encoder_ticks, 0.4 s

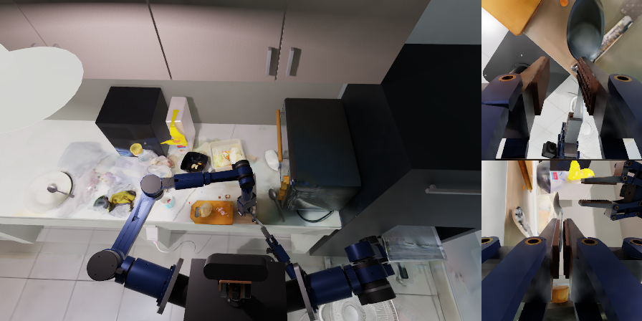R joints -86 71 -93 -107 76 35, 265 -115 64, 81 58 11, -10 -6 99, 3. L joints -12 92 -58 74 -79 63, 336 -23 123, 0 0 -100, 67 -74 0, 25. Camera -99 -22 1343, 52 3 -86, 4 -100 -1
1072,2856,985,828,2918,2450,3,1908,3089,1385,2894,1147,2770,25

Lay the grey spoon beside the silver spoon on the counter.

1092,2904,999,856,2906,2422,0,1908,3089,1385,2894,1147,2770,26
